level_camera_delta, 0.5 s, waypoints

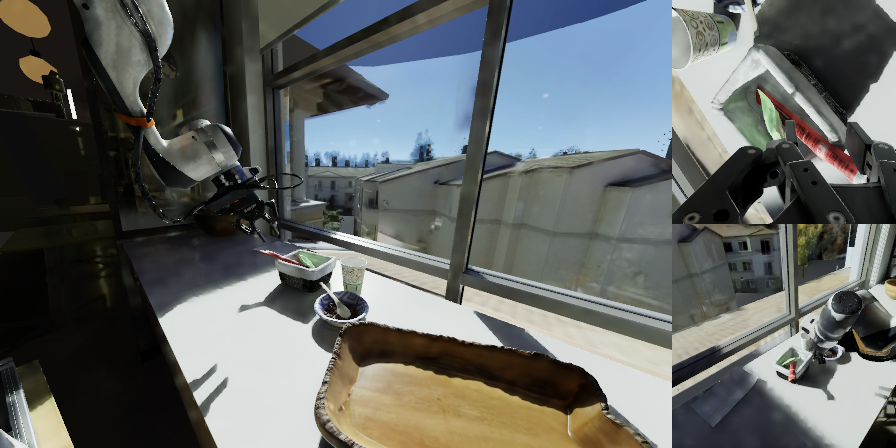R -203 188 644, 47 87 17, -86 49 -16, 42. Camera 388, 0 22 97, 100 -2 0

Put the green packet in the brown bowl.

R540542555502453479501
